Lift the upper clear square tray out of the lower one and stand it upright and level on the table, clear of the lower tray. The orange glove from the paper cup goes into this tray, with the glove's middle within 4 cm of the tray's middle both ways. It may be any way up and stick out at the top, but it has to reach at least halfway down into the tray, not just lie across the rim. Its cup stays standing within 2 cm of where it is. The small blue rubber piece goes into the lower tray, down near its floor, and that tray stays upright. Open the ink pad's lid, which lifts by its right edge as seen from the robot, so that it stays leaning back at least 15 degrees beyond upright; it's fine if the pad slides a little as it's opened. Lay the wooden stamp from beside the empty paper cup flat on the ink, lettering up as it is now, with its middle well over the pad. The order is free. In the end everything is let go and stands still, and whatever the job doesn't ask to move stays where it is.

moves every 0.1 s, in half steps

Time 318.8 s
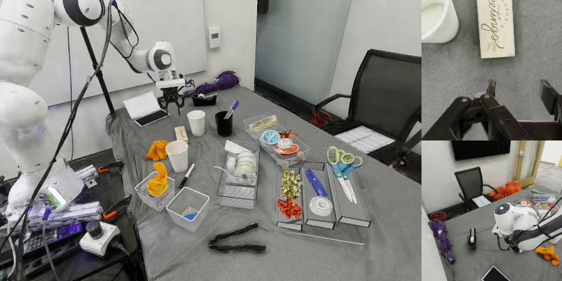C535 R442639510503596473401498483055e395506443

R544480450483482494500e508490487
R526482464488486498500e507492489
R509486477492490501500e505492489
R498488486497494504500
R494490489497496506500
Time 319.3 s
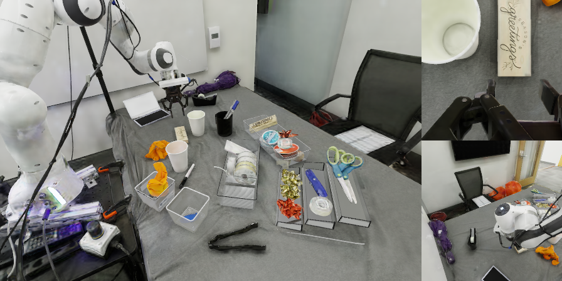C535 R447637506509594468403502478055e395506442

R492490489497496506500
R492490489497496506500
R493490493499496506500
R494494497501496504500
R496496497
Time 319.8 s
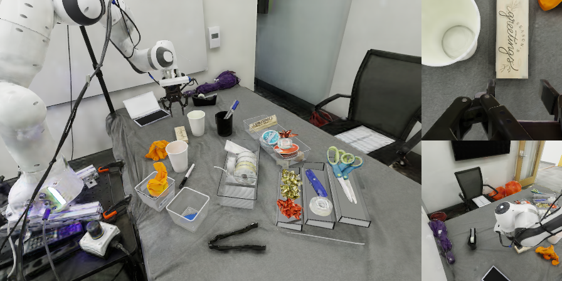C535 R447636505508594467403500477055e396505441

R496500497
R496502497
R496504497
R496502497
hold
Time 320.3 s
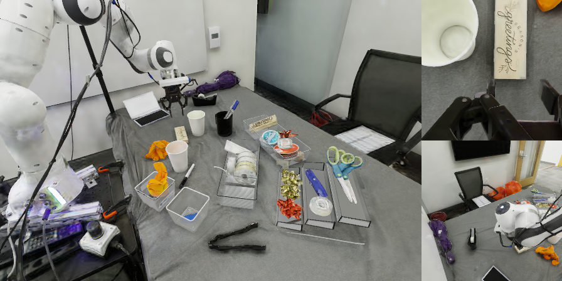C535 R446636504507594467403499476055e396505441

hold
hold
hold
hold
R503502504
R503502504
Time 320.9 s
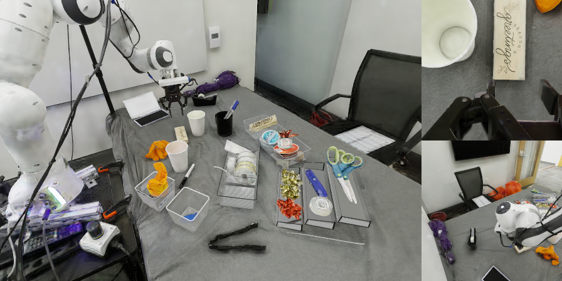C535 R446636504507594467403499476055e396505440

R503532496500500500512
R507556489500502500512
R509558489500502500510
R512568486
R515566488
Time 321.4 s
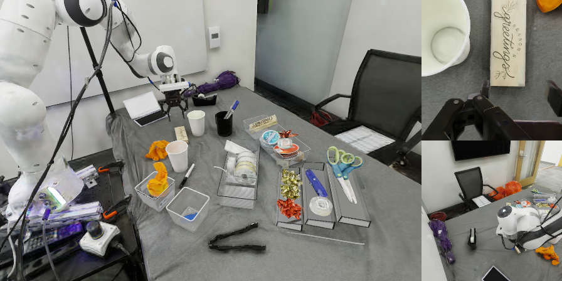C535 R445642501506594467403498476067e397506441

R515562490
R515556492
R514544496
R514538498
R512534498
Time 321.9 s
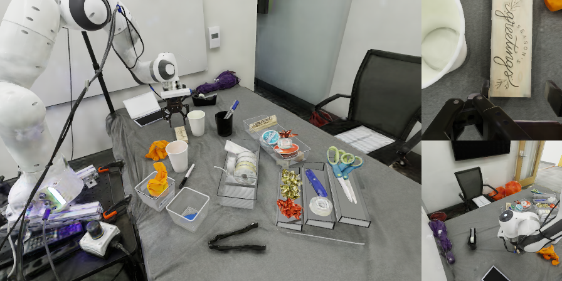C535 R446649499506594467403497475067e399509443

R512534498
R512534498
R514536498
R514536498
R514532498
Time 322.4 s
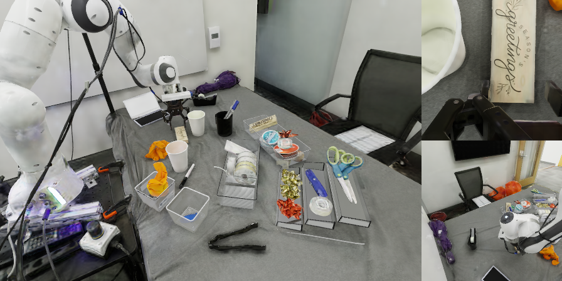C535 R446652498506594467403497475067e399511443

R512526500
R510520503
R511518505
R511516505
R511514505
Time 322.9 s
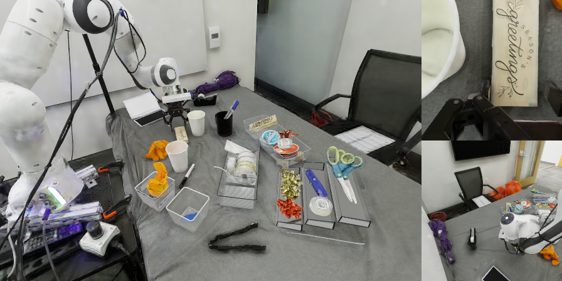C535 R447654498506594467403498476067e400512444

R509512505
R507506507
R505502507
R503500506
hold
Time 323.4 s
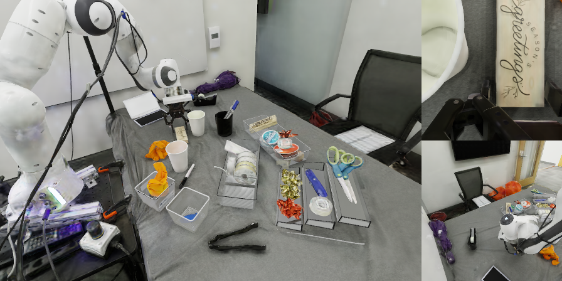C535 R448655498507594467403499477067e400513444

hold
hold
hold
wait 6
R499498496500500500460
R500498498500500500460
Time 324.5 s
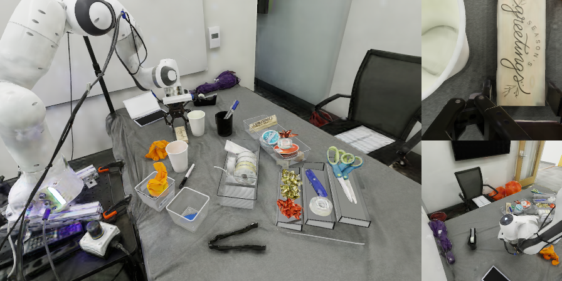C535 R448655499507594467403499477060e400513445

R498498498500500500460
R498498498500500500460
R498498498500500500460
R498498498500500500460
R498498498500500500460
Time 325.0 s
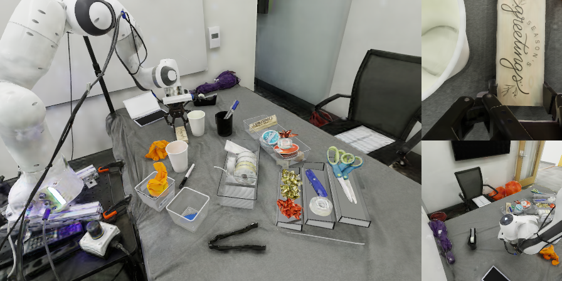C535 R448655499507594467403499476052e400512444

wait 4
R496486497
R491472495
R490428503
R489386511
R491396511
R489422506
R486460498
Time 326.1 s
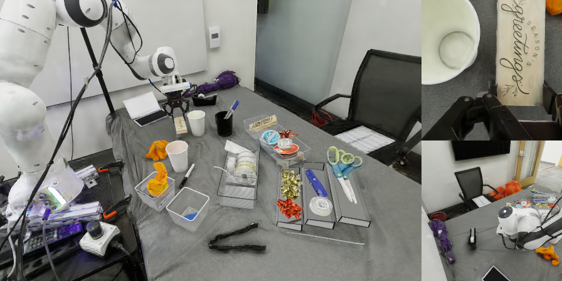C535 R448641501510594467403501476052e397506441

R485488494
R487498494501500506490
R490498497501500506490
R492496501
R494494503
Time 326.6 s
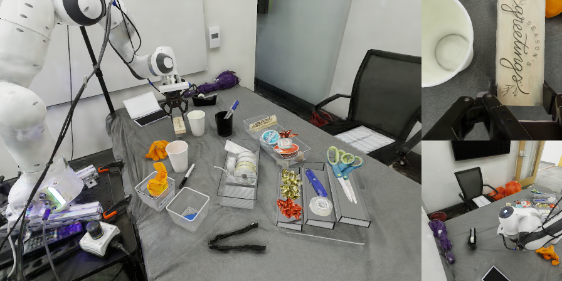C535 R447641500509594466403500477052e396505441

R496494503
R500494500
R502496498
hold
hold
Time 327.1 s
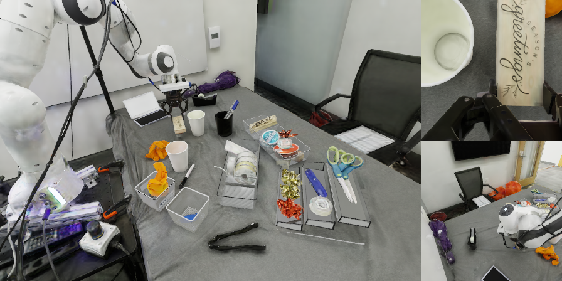C535 R447640500507594467403499476052e397505440

hold
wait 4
R499500506500504500490e499504504
R493502521502514498490e499510510
R485504542503528496490e499522520
R477506572505546493490e496538533
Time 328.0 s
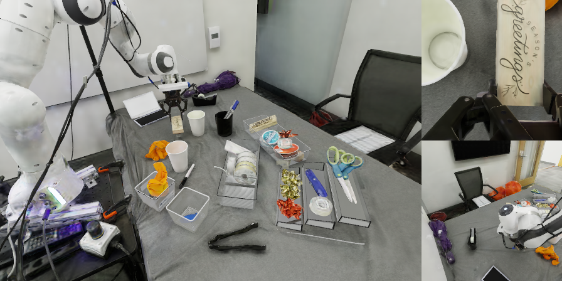C535 R444640502504595468401499483052e397506441

R467512599505560493490e496556549
R455522621505572493490e494576561
R443530637503580494490e493592571
R432536644501584494490e490604574
R424538645497586496490e488612574
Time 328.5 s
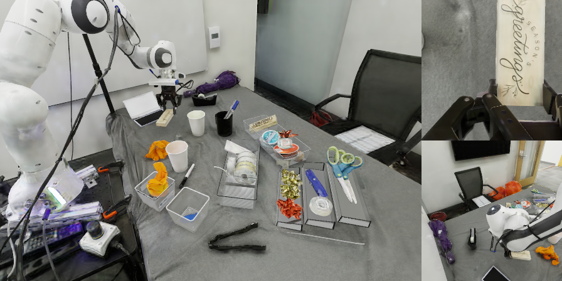C535 R431640522491596473404499529052e394513448

R420536642496584499490e485616571
R417534632494580501490e482614565
R421532619492572501490e482610559
R431528602492562501490e482602549
R444526582492550501490e483590541
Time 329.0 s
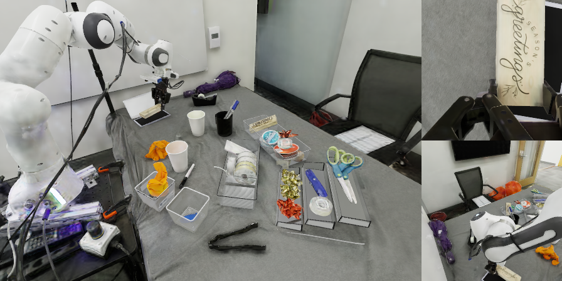C535 R413641543476595479426496568052e391525456

R465526559492536499490e488576532
R489524538494522497490e493560523
R505524522493514495490
R510522515495510495490
R510520511495508495490
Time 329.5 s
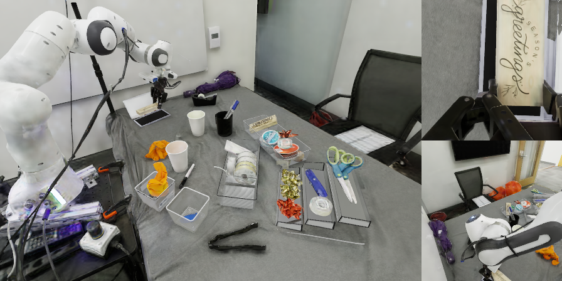C535 R409641547472594480434496575052e390531458

R507520509495506495490
R507520509495506495490
R507518509497504494490
R506512511
R503504510
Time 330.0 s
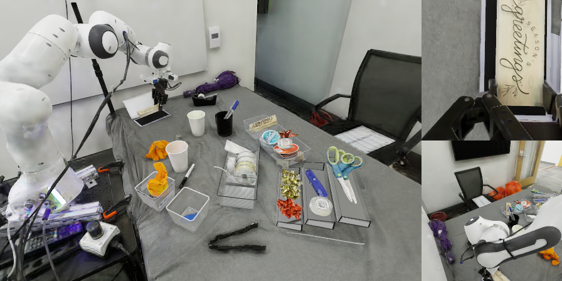C535 R410645548474594478436499576052e390534459

R501496506
R502494502
R502494498
R501496496
R499498496
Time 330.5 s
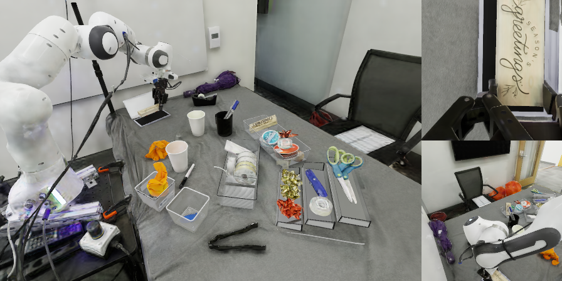C535 R410644549474594479436500577052e390535460

R499498496
R499498496
R499498496
R499498496
R499498496
R499498496
R499498496
R502524500
R505550505
R505556505
R503556510
R506542517
R507528523
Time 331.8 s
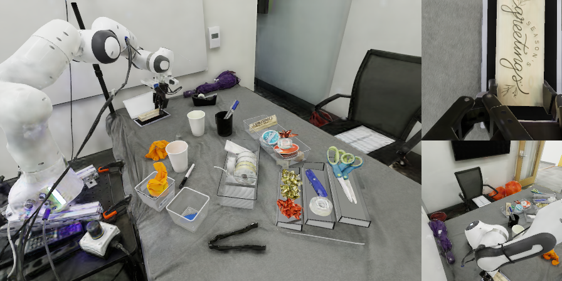C535 R410651547473593476436501577052e390539460

R507518525506498499514
R507514523506498499514
R507512521506498499514
R507512519506498499509
R504514518
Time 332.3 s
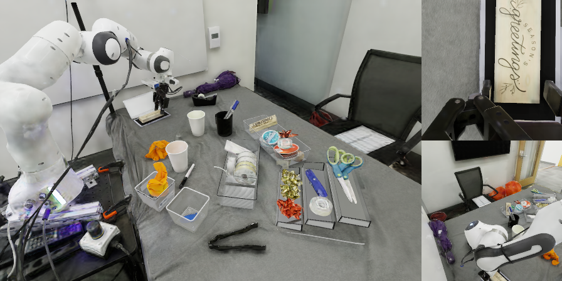C535 R410651548474594477436501577066e390540461

R504514516
R504514512
R501510510
R501504506
R501498504
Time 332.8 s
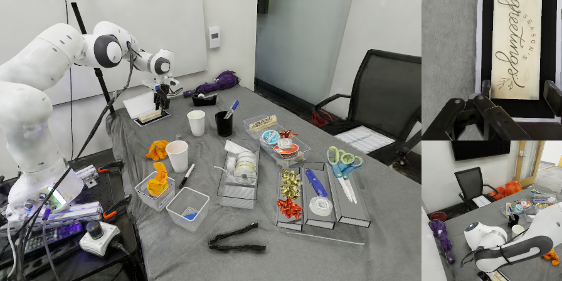C535 R411653550474594479435500576066e390542461

R500496502
R497472492
R496448484
R497404480
R499366474
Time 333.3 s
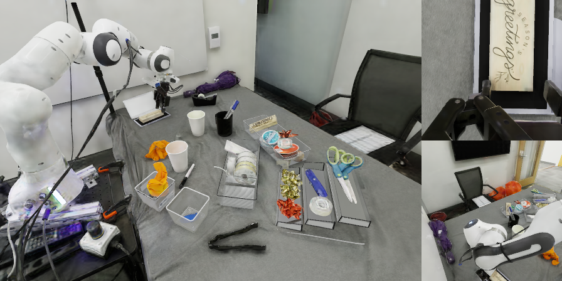C535 R412648552475595481435498576066e391539460

R503340459
R505328443492500503500
R500374441492500503500
R495424444490500503500
R489470449490500503500
